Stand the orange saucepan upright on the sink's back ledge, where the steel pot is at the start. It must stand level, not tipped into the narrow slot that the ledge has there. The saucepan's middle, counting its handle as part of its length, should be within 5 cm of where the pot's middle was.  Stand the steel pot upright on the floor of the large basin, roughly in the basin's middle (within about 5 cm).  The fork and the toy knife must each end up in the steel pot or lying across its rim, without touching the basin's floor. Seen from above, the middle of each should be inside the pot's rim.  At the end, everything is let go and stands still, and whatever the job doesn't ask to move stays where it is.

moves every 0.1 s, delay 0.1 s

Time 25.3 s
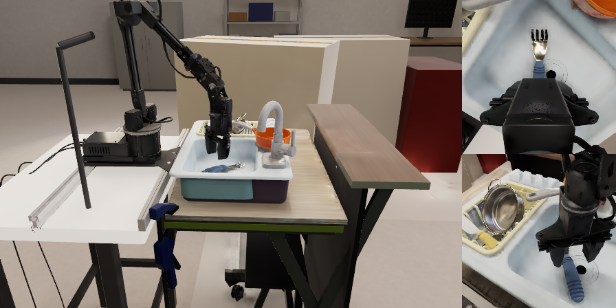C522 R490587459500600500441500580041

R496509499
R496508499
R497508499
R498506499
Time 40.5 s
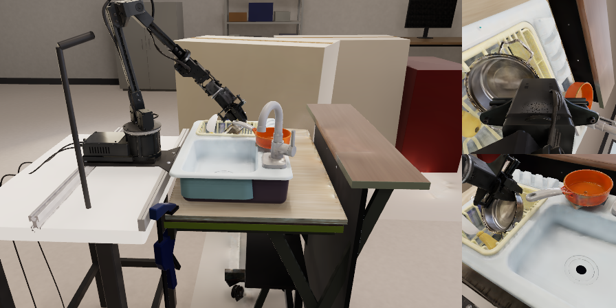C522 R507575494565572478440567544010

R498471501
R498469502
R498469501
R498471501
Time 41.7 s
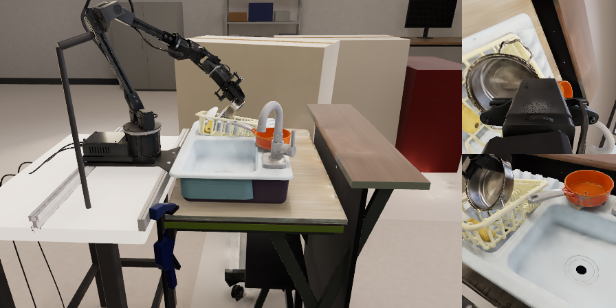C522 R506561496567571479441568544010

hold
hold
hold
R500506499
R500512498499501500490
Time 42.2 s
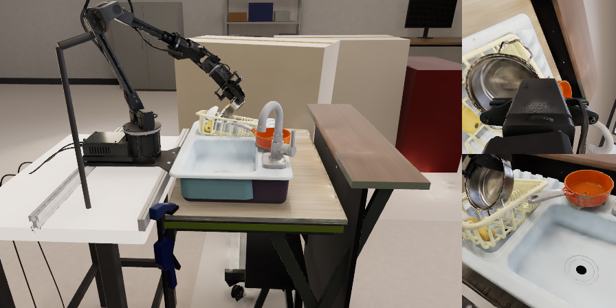C522 R506560496567571479441568544010

R499519498
R500521498500500502490
R499524497500500504490
R500521498
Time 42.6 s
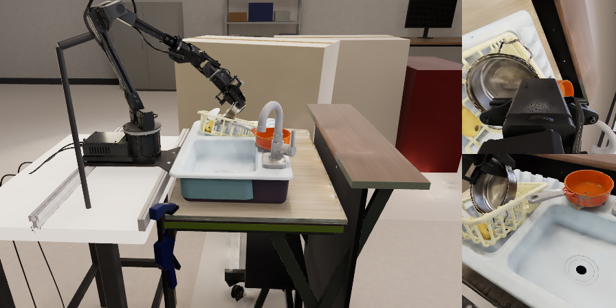C522 R507564495567570478442569544010

R500519499
R500518499
R500520499
R499517497
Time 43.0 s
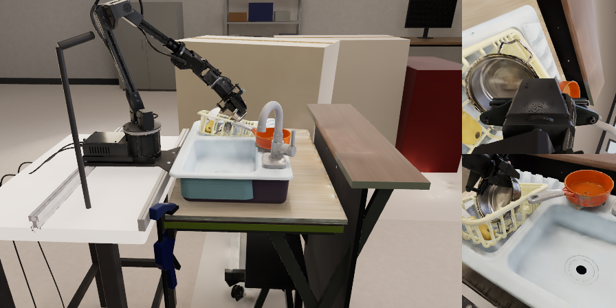C522 R508569494568570478443569544010

R498514497
R496512496503503502490
R495511494506506501490
R494510493508508501490
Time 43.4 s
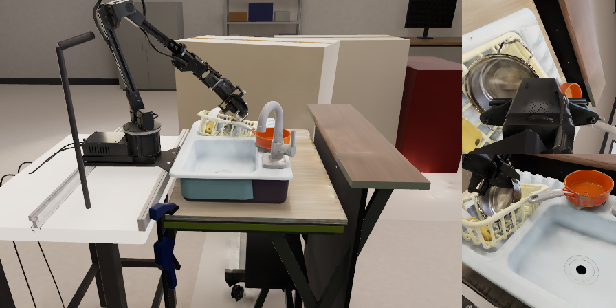C522 R508570494569569479446569548010

R493510493508508501490
R493508494509508500490
R494508495509507500490
R494507496509507499490
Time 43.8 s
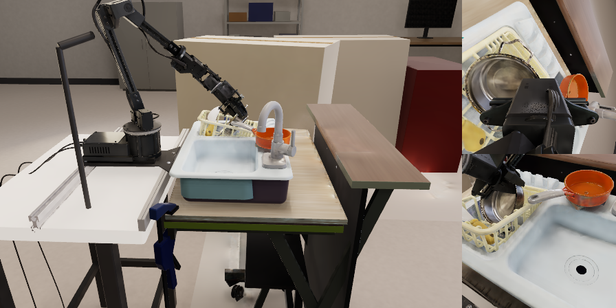C522 R507571492568570479452565559010

R495506497510507499490
R496504499507504499490
R497504501504502500490
R497505502503501501490
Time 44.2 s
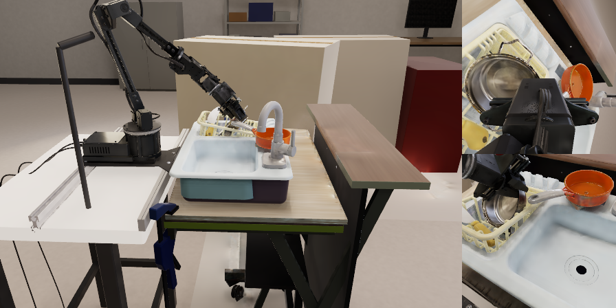C522 R506572490568570478458561567010

R497505502503500501490
R498505502
R498504502
R498503501
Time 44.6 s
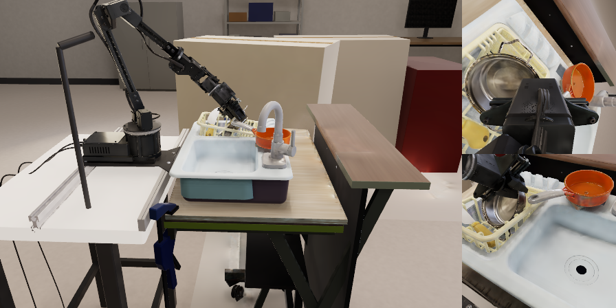C522 R506572490568571479458560568010

R499503501
R499502501
hold
hold
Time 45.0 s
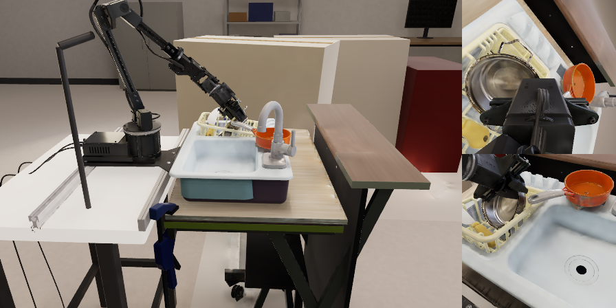C522 R506573490568571480458560568010

R501498502
R501495505
R502493505
R502492507500500499490
R502491506504503498490
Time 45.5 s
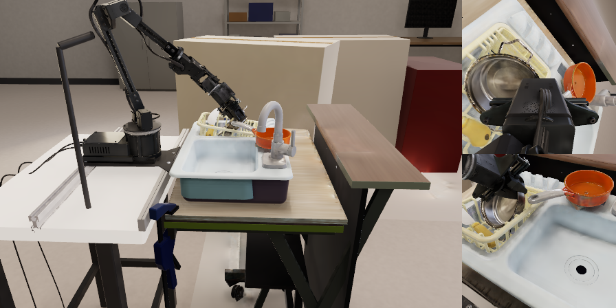C522 R506573490567572479458559569010

R501491505508506498490
R502488503507505497490
R504484503505504496490
R504480504503502497490
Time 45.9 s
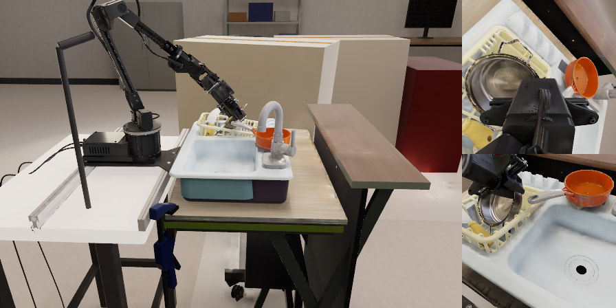C522 R505571490565573479463554576010

R502478504
R500473505
R499471504
R499472504
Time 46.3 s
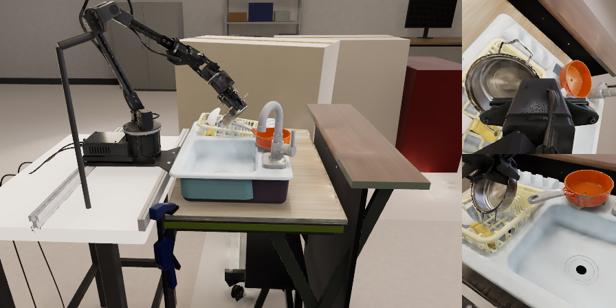C522 R505564492566573480466552578010

R499475503
R500484502
R501491502
R501494502
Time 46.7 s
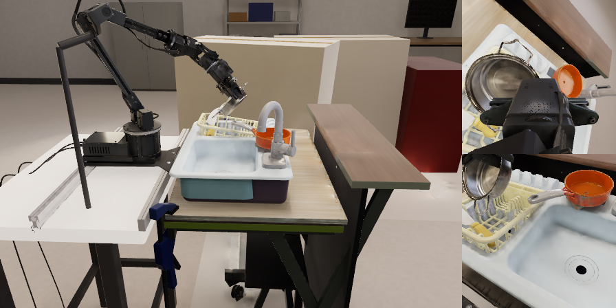C522 R505558493566572481466552578010

R501495501
R501495501
R501495501
R500496501
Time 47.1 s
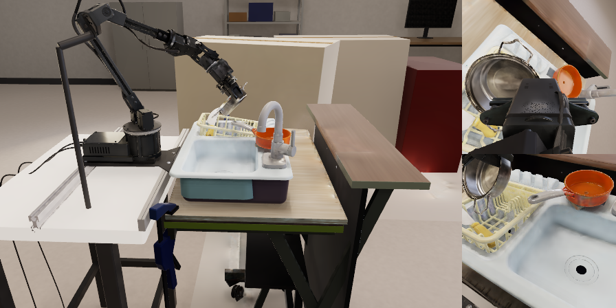C522 R505557493567572481466552578010

R500498500
hold
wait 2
R498500493502500506490
R496499486503501512490
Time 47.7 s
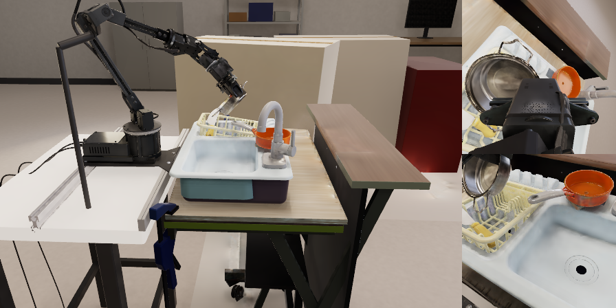C522 R504557493566573482463552577010

R497497478504503514490
R496497475505503516490
R496498474505503517490
R497498473505504517490
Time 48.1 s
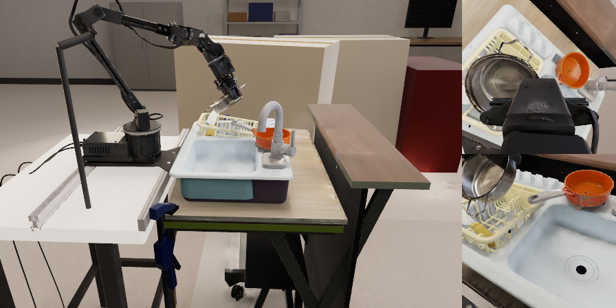C522 R501557486547587487453537580010

R497501473504504516490
R498504472503503514490
R498507468503503513490
R498509464503503512490
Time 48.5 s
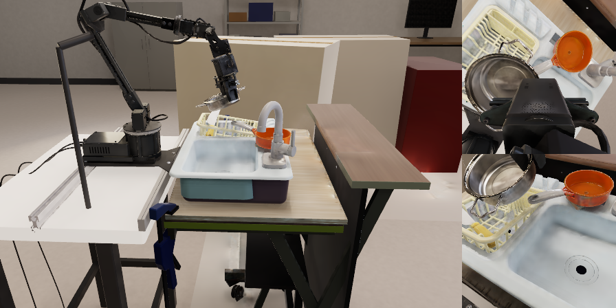C522 R500556476528596492448522582010

R498508473502503509490
R498508473502503509490
R498509468503501511490
R498509473503503509490
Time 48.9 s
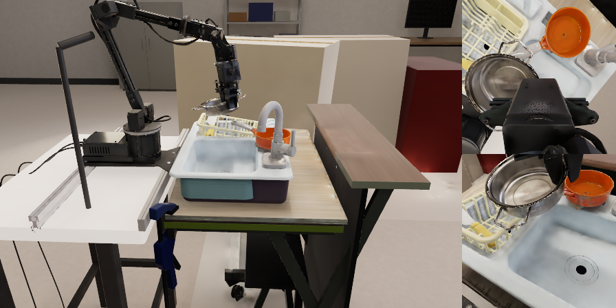C522 R499558465515599495446513583010

R498512473503503510490
R498515470503501513490
R499513476503502510490
R499518478502503506490
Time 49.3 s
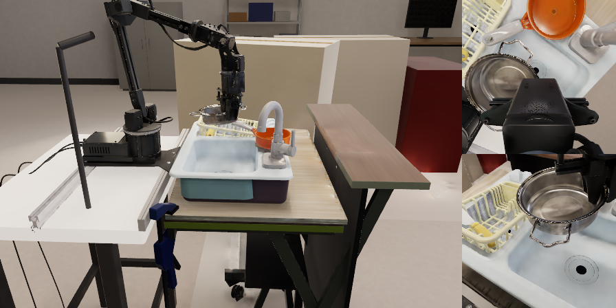C522 R498562454501600499447501585010

R499526477501501505490
R499521482500501504490
R500526489
R502534491
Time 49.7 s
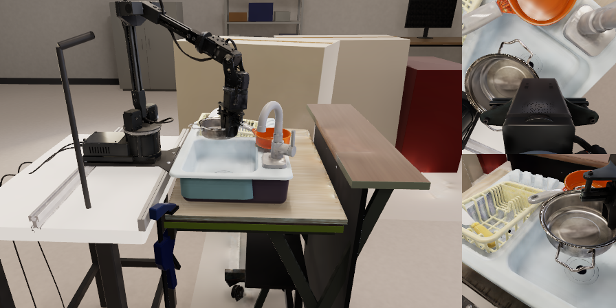C522 R499569448495600501448497586010

R500526494
R496528496502501503490
R497531496
R496524497
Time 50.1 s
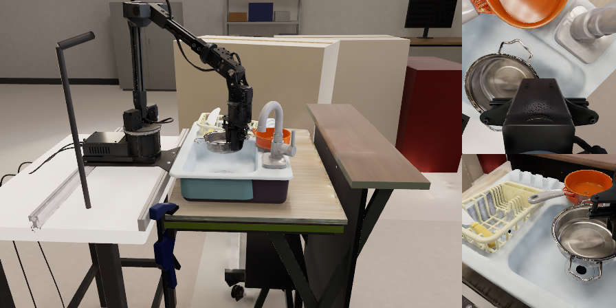C522 R501578445498600500448499585010

R495522500
R497522500
R496521500
R495517500
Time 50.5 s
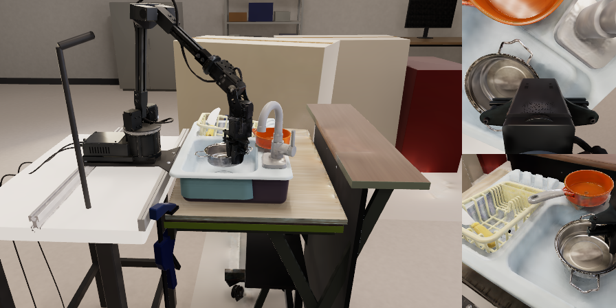C522 R501586445497600500448499585010

R496514500
R496513500
R495513500
R495512500
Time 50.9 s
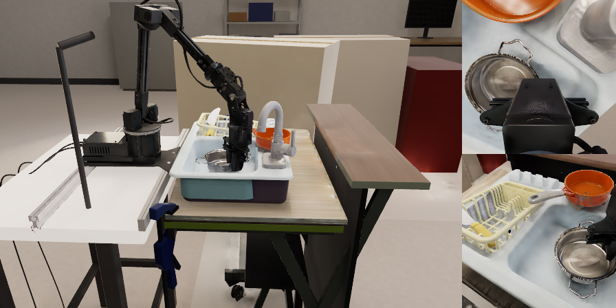C522 R501589445497600500448498585010

R495510500
R495510500
R496511500
R496510500
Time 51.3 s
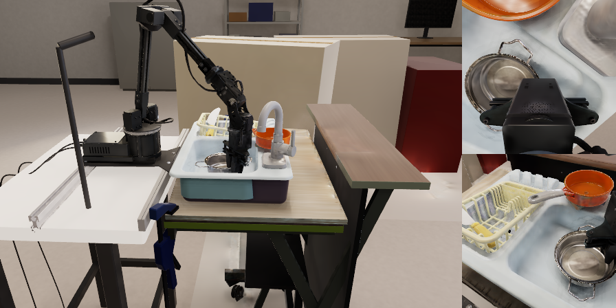C522 R501592445497600500448498585010

R495507500500501502515
R496505500500501501515
R496505501501501501512
R496505501
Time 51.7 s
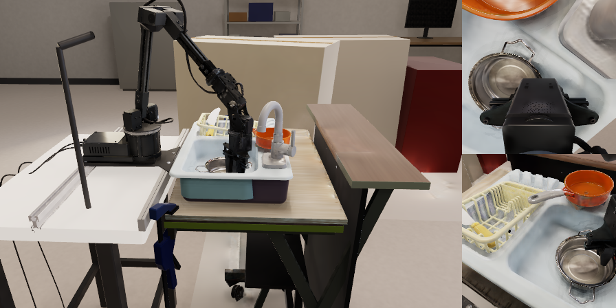C522 R501593445497600500448498585023

R496504500
R496504500
R498502500
R499501500
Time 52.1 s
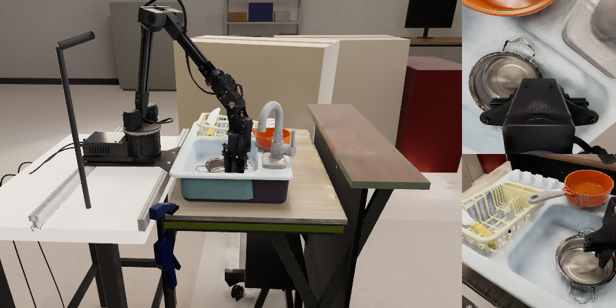C522 R500594445496600500448498586023

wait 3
R500488500
R499476500
R498462504499502500500
R497451508499504498500
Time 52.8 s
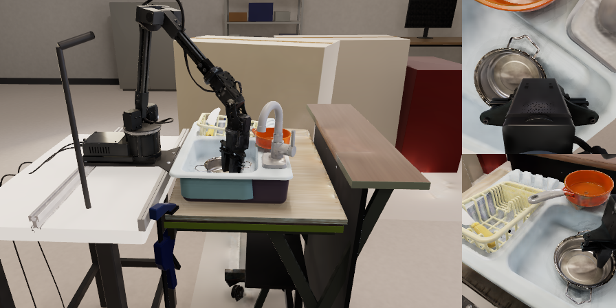C522 R498590446493600502449494586023

R493450520499506497500
R489453529498507497500
R488468535498506497500
R487482535499505498500
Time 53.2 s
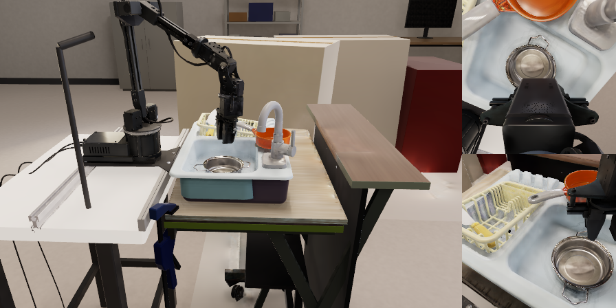C522 R495572453496600500458498591023

R484490535500504499500
R490493521
R490494522500502499500
R487494529500505500500
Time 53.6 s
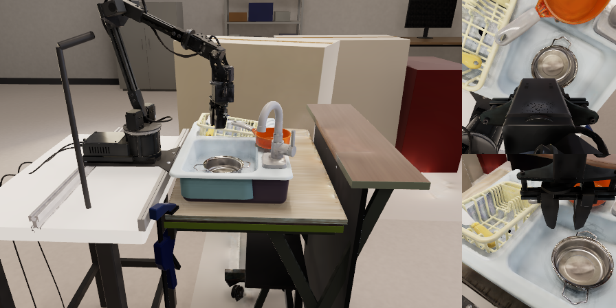C522 R491568464498600500464500593023

R484493536500504500500
R490494523
R490495522500501499500
R487494529500504499500
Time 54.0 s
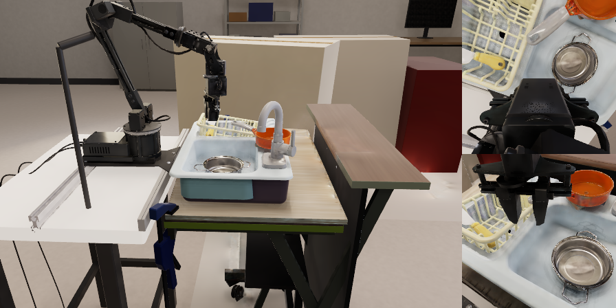C522 R486567474498600500470500595023

R484493535500503499500
R490495522
R489497522500501499500
R486497529500505499500
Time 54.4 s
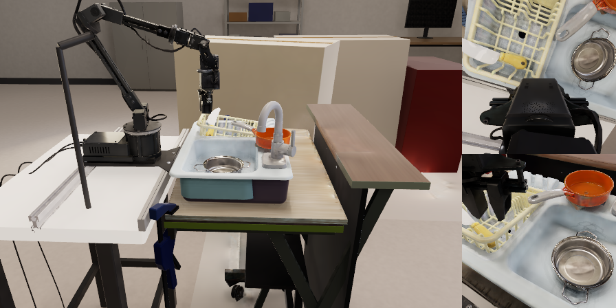C522 R482565485499600500476500597023

R487497527500501499500
R492505518
R494511515
R496517513
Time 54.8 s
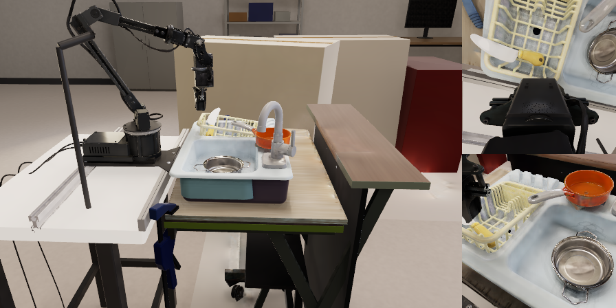C522 R478566494499600500481500598023

R498519510
R499517505
R499512502
R500510501
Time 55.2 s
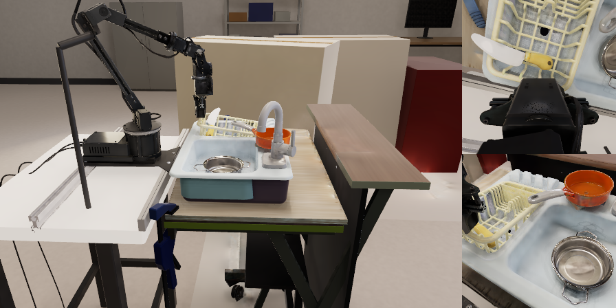C522 R478572497500600500480500598023

R500509500
R500509500
R500510500
R499507500
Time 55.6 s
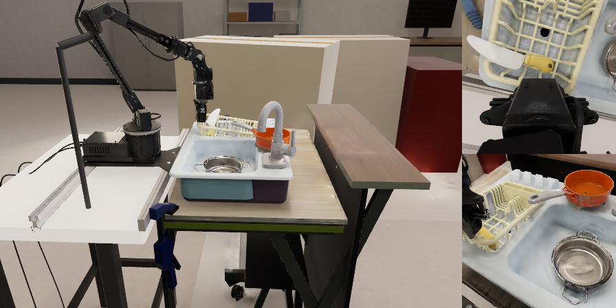C522 R478576497500600500480500598024

R499505500
R500506500
R500506500
R500506500
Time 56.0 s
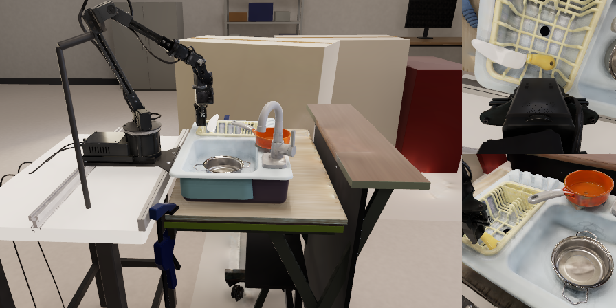C522 R478578497500600500480500598024

R501507500
R500506500
R499503500
hold
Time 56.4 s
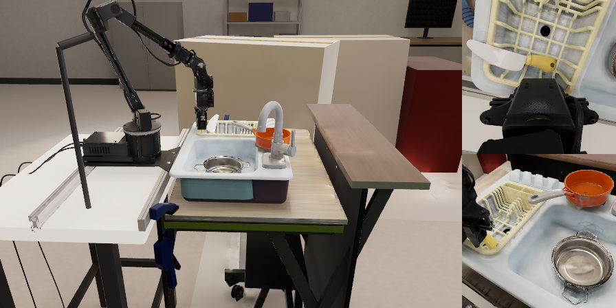C522 R478580497500600500480500598024

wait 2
R502487503
R502474505
R509476515500497500505
R519480527501494498505
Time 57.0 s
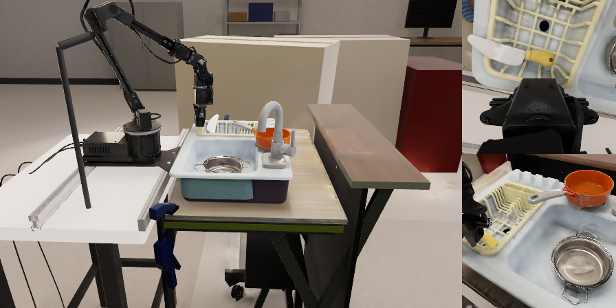C522 R478577497497600499479501598024

R520485532501492499500
R513492521500495500500
R512496521500495500505
R516499527500494500505
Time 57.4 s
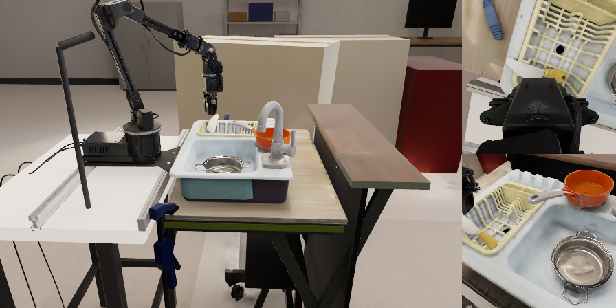C522 R485572506500600500471500596029

R520499533500493500500
R514499524500496500500
R514499524500495500505
R517499529500494500505
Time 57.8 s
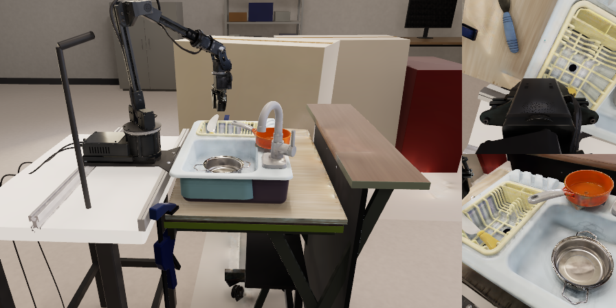C522 R491572516499600499464500593033

R520500534500493500500
R513500524500495500500
R513506522500495500505
R515512526500493500505
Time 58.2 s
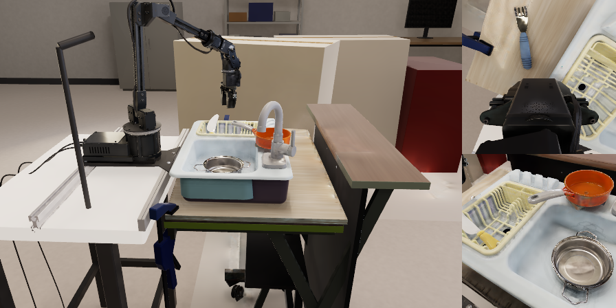C522 R498573527500600500459500591038

R517517530500492500500
R510510520500495500500
R505517511
R503526507
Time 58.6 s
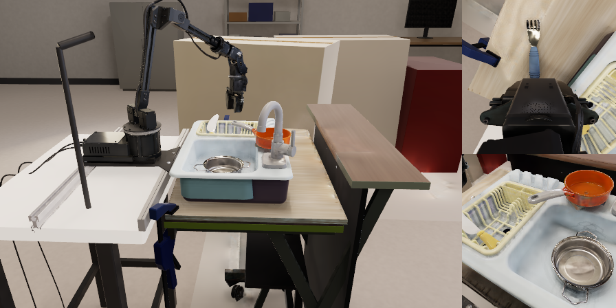C522 R502579534498600498453501588041

R501529505
R500524504
R499515502
R499512502
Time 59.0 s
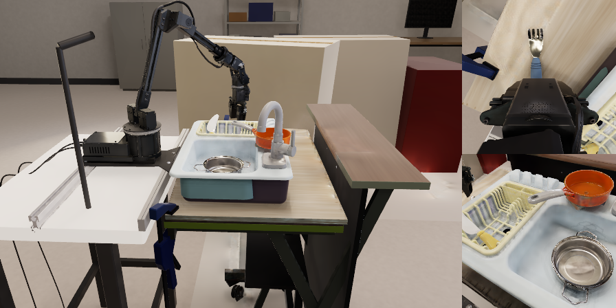C522 R505588536500600500452500588041

R499512502
R498512501
R498510501
R498509501
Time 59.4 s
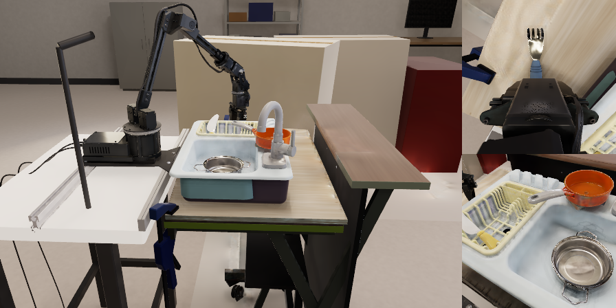C522 R505592537500600500452500588041

R498508501
R498507501
R499508501
R499505502
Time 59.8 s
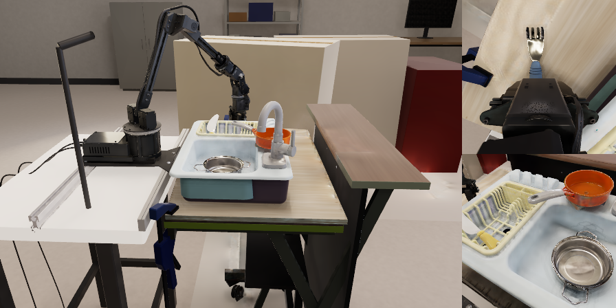C522 R505595537500600500452500588041

R498503501
R499500501
R499500502
R499500502
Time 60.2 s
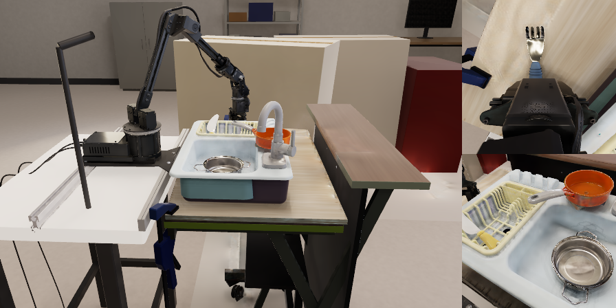C522 R504596537500600500452500588041

R499500502
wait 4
R500508500
R500517501500501500500
R499519500
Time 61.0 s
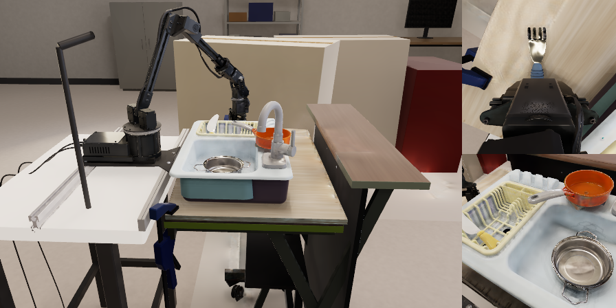C522 R505598537500600500452500587041

R498516499
R499508499500501500460
R499503499500501500460
R499500499500501500472
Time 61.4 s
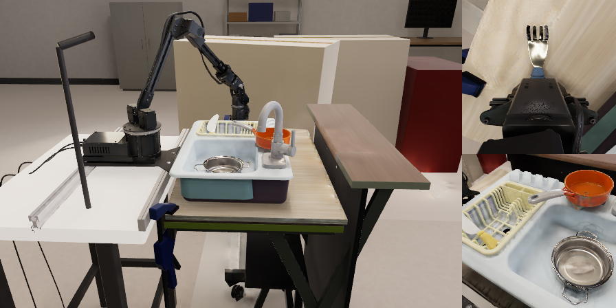C522 R505603537500600500451500587025

R499500499500501501478
R499500499500501501478
R500500499500501500478
R500491500
R500482500
R500468500
R502456502
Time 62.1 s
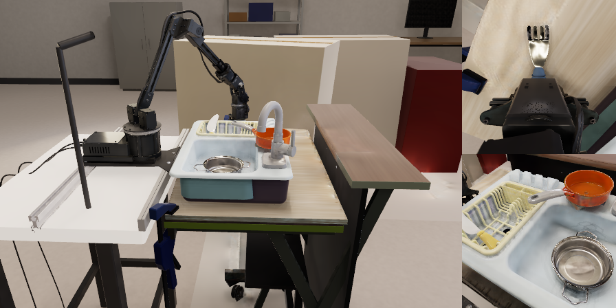C522 R504600537499600499451501587022

R504450504502499498490
R504449504502499498490
R504453504503499497490
R504460504503500497490
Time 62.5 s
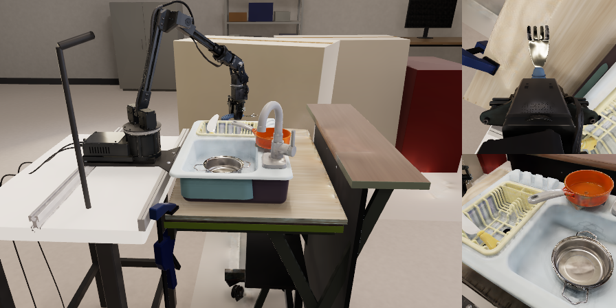C522 R503584536498600498452500587022

R502476503
R502488503
R501496501
R501496501
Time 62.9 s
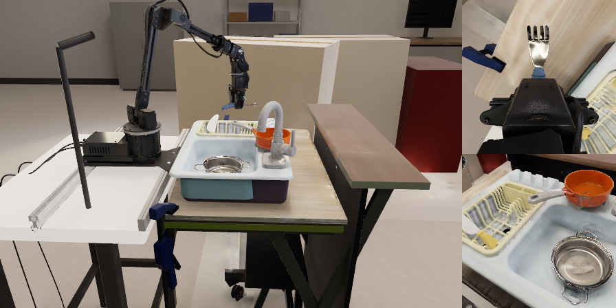C522 R504577537500600500452500588022

R501495502
R501496502
R500498501
hold
hold
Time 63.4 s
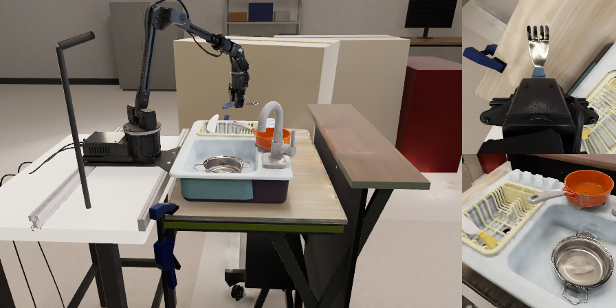C522 R504576537500600500451500587022

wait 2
R497492494501494500490
R495484488502489500490
R492486481503485499490
R489494475503483499490
R487500468503483500490
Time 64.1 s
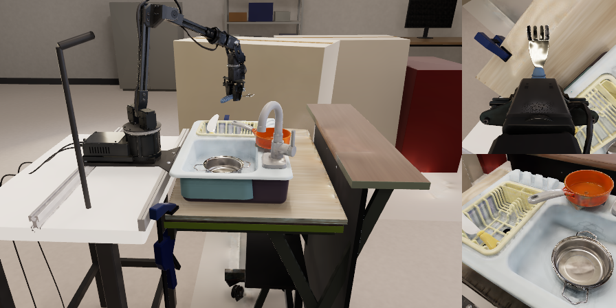C522 R501570534501600504435497576022

R487501465504483499490
R491502476503491499490
R491502476503491499490
R488503471503485500490
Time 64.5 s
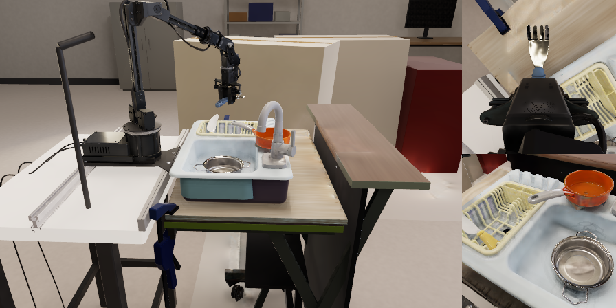C522 R496569524500600509420494560022

R491502475502491500490
R492501475503490499490
R490502469503484499490
R493502474502491500490
